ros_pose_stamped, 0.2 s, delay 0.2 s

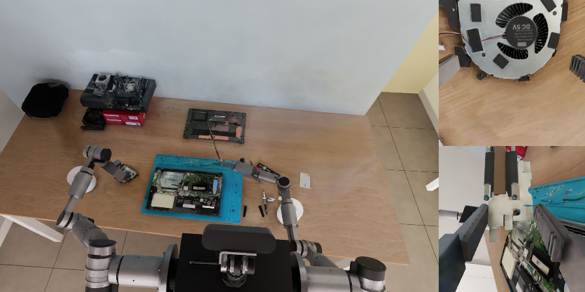R 540 52 147, 37 91 -20, 28 -32 -91, 39. L 494 579 40, 15 -9 -99, -50 -86 0, 91. Camera -107 33 1277, 55 3 -83, 6 -100 0
right_pose: {position: {x: 0.5400, y: 0.0524, z: 0.1470}, orientation: {x: -0.775, y: 0.001, z: -0.239, w: 0.585}}
right_gripper: {position: 0.0388}
left_pose: {position: {x: 0.4937, y: 0.5791, z: 0.0401}, orientation: {x: 0.962, y: -0.259, z: 0.083, w: 0.024}}
left_gripper: {position: 0.0912}

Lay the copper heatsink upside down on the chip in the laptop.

right_pose: {position: {x: 0.5284, y: 0.0987, z: 0.1157}, orientation: {x: -0.801, y: -0.234, z: -0.303, w: 0.459}}
right_gripper: {position: 0.0000}
left_gripper: {position: 0.0915}
